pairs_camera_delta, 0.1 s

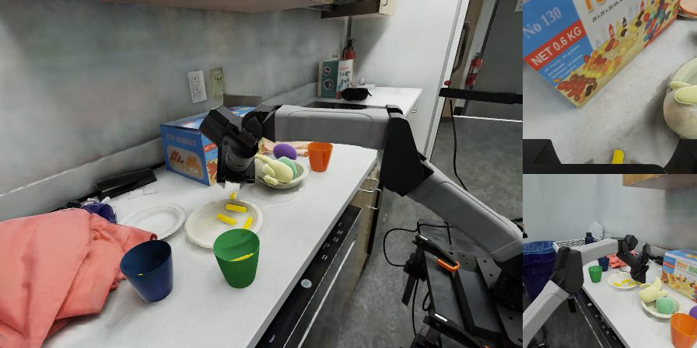R -76 32 679, -22 24 94, 97 5 22, 41. Camera 374, -5 -89 -45

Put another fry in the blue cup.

position x=-2 y=+16 z=+10 rotation rx=-0.6 ry=-0.3 rz=-1.3 grip=-1
